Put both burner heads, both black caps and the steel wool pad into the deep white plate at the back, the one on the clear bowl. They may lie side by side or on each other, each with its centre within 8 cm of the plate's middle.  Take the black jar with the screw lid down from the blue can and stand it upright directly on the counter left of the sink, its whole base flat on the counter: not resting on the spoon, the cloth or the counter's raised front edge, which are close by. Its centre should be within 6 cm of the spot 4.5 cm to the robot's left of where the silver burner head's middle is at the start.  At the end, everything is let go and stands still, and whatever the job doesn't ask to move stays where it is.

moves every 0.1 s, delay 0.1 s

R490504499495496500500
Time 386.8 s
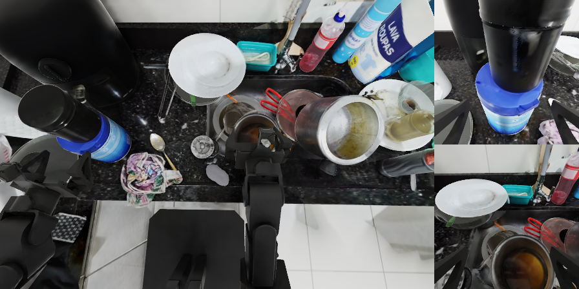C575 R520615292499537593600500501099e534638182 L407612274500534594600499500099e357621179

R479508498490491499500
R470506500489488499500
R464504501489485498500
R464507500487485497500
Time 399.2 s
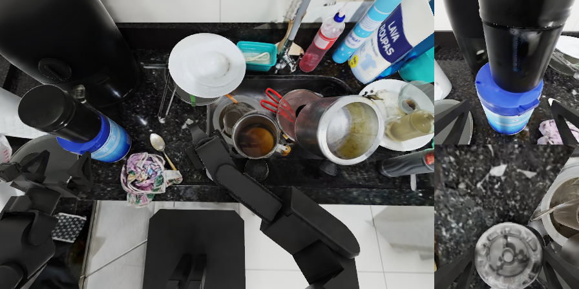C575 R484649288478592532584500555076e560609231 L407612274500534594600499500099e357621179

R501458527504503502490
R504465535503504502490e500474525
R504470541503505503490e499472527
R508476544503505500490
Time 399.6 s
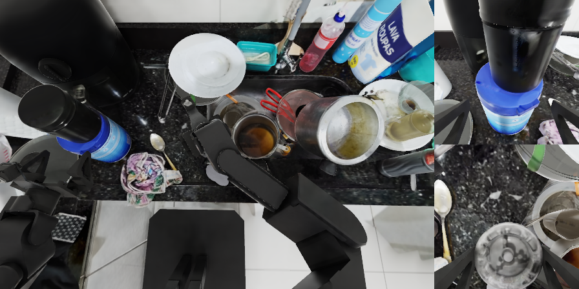C575 R484636297477591535585502553076e560602237 L407612274500534594600499500099e357621179

R506487537500505499490
R504491537499505500490
R499487539500504501490
R502488541501505501490e488479521
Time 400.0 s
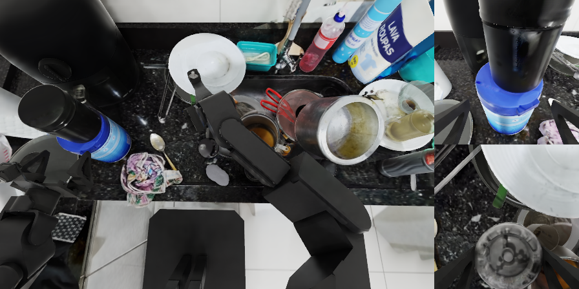C575 R487632311481591536588500548076e557595245 L407612274500534594600499500099e357621179

R503490541501505501490e488478521
R506493542501504499490
R502498539500504501490
R501502538499504501490
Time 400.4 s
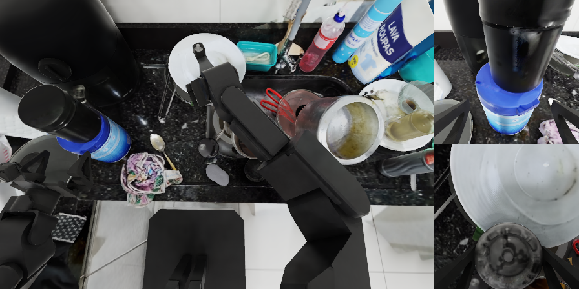C575 R489629328482591538591500542076e552587253 L407612274500534594600499500099e357621179

R503501539500504501490
R504499541500505500490
R504499539500505500490
R503503537500505501490
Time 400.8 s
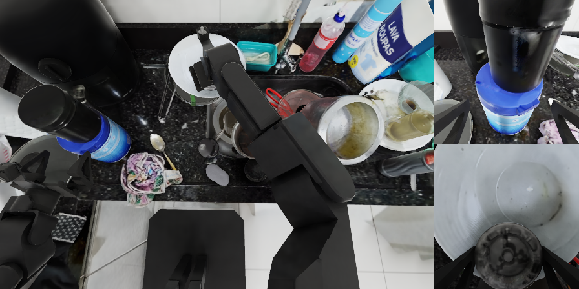C575 R491630341483591539592500539076e544583258 L407612274500534594600499500099e357621179

R503506531499504501490
R503507521498504500490
R502509514499503500490
R499511510
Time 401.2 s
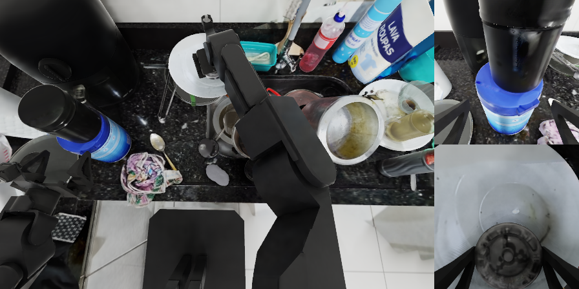C575 R492633352484591539594501535076e535578263 L407612274500534594600499500099e357621179

R498512506
R497508505
R496503506
R495502505
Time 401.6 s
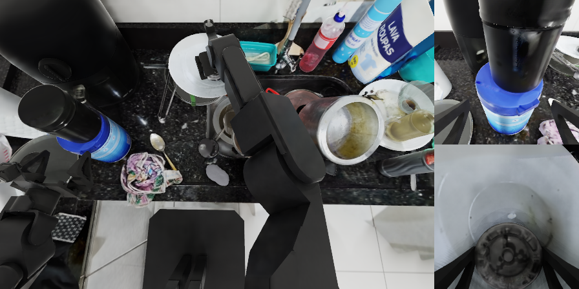C575 R493639353485591539594501534076e531578264 L407612274500534594600499500099e357621179

R494502503
R494503502
R495504502
R495503501
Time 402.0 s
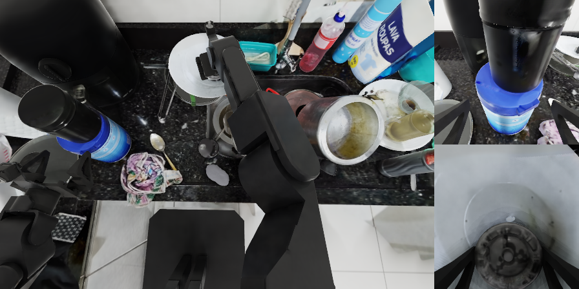C575 R493641354484591539594501534076e529577265 L407612274500534594600499500099e357621179

R495501500500500500514
R495501499500500500512
R494501499500500500511
R494501499
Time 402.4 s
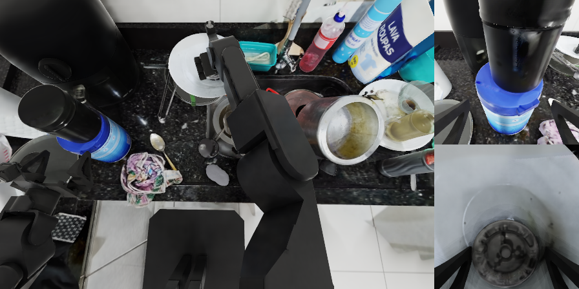C575 R493641355485591540594501533087e528577265 L407612274500534594600499500099e357621179

R493501499
R494501499
R497501499
hold
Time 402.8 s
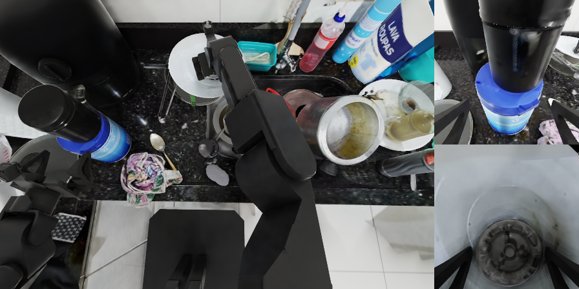C575 R492641354484591539594502534087e528577265 L407612274500534594600499500099e357621179

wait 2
R502490495
R503480490
R501474482501496501500
R503478474501495501500
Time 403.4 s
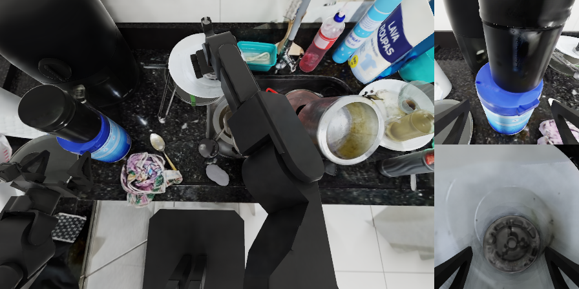C575 R492635352486591539594500533087e532578264 L407612274500534594600499500099e357621179

R498486467501493502500
R493490463501491502500
R491492462501491502477
R493491462501491502477
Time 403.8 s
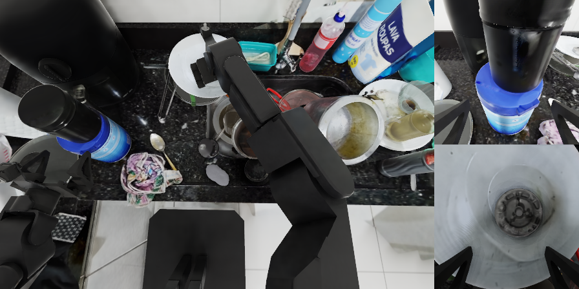C575 R492631340484591538591500541082e545582258 L407612274500534594600499500099e357621179

R495492462501492502487
R497494462501492502500
R497497461500492502500
R498497461500492502500
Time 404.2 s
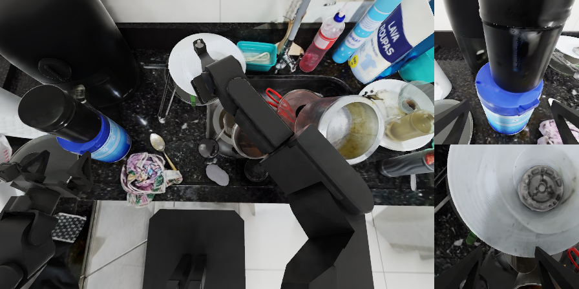C575 R490629325479591536586500552063e555586251 L407612274500534594600499500099e357621179

R498497461501492502500
R499498461501492501500
R499500461500492501500
R499501461500492501500
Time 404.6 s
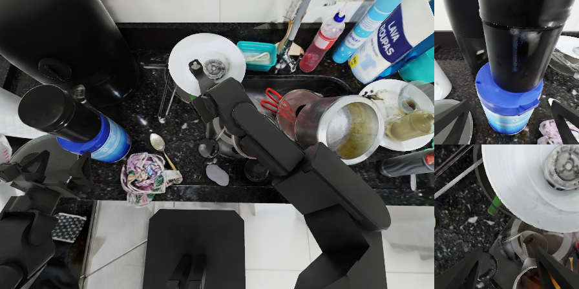C575 R489628312475590534580500560063e562589246 L407612274500534594600499500099e357621179

R499503460500492501500
R500504459500492500500e520498484
R500504459499492500500e519496485
R500504459499491500500
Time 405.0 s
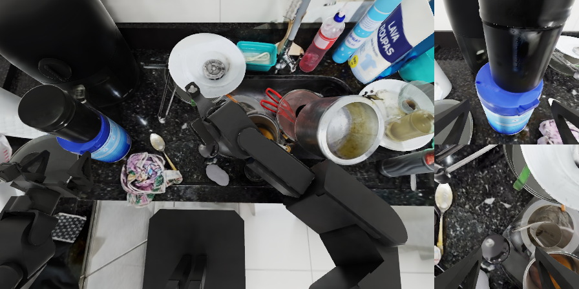C575 R489629299471590532574500567063e568590240 L407612274500534594600499500099e357621179

R499504459500491501500
R499507456499491500500
R500508457499492500500
R500508462500492500500
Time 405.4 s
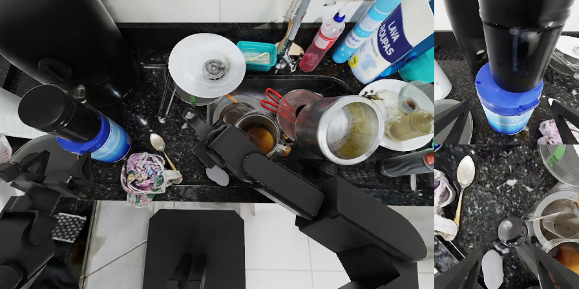C575 R488631284467590528567501575063e573590235 L407612274500534594600499500099e357621179

R501507474500495499500
R501512482500497499500
R501515486500497500500e504500495
R503519484498497500500e505501493
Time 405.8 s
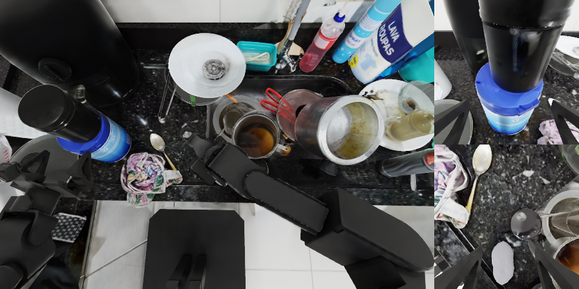C575 R487634277465590527561500579063e576591231 L407612274500534594600499500099e357621179

R505516486
R503513492
R503512494
R504512496
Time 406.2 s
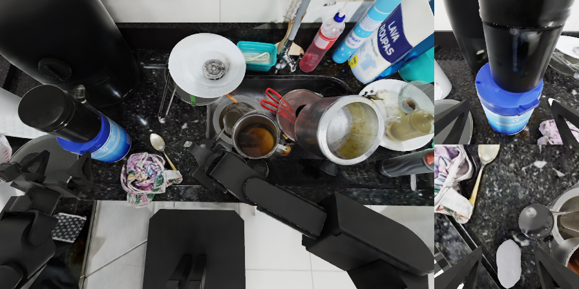C575 R487638273464590526559501580063e576592230 L407612274500534594600499500099e357621179

R504512497
R505513498
R505513498
R504511498
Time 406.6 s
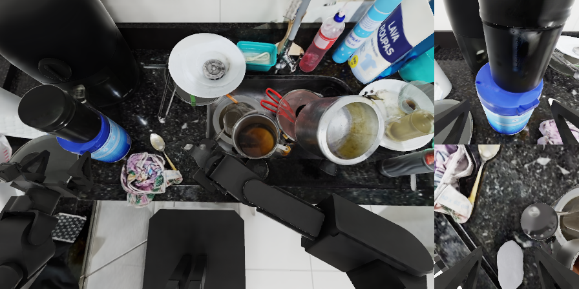C575 R487641272464590526559501581063e576592229 L407612274500534594600499500099e357621179

R504508498
R503505499
R503505499
R503505499
R504505499
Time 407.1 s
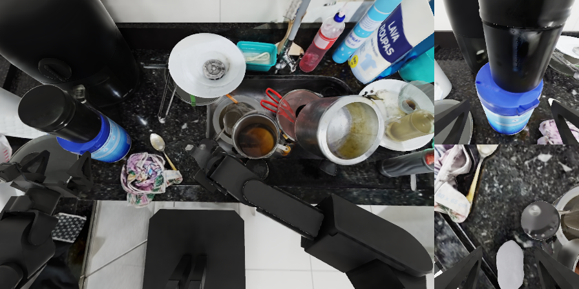C575 R488642272464590525559501580063e576593229 L407612274500534594600499500099e357621179

R502503499
R502502499
hold
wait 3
R507499497501504499488
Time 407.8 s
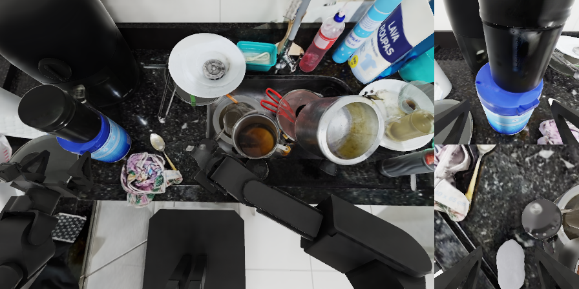C575 R488643272465590525559501580063e576593228 L407612274500534594600499500099e357621179

R512499494500508499488
R507497491499505501494
R502496493501504502500
R502495497502507502500
